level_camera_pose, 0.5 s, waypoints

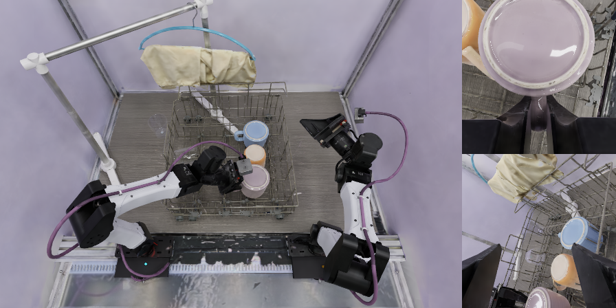R 247 661 488, -51 -2 86, 49 81 31, 88. L 23 830 354, 79 59 18, 23 -2 -97, 15. Camera 970, -1 87 50, 100 1 0
R562665372449498586549581531088 L506708338579559518523498403015

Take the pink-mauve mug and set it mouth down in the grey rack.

L507718341579558521525501403000
